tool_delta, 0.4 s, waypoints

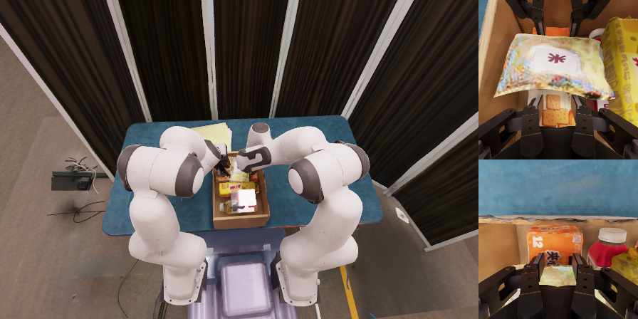R 85 1105 650, -6 100 -1, 8 0 -100, 38. L -37 1102 640, 48 88 4, 9 0 -100, 38. Camera 1198, 2 84 54, 100 -2 0

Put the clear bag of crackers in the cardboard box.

R492500513500499500500 L500501515500501500501
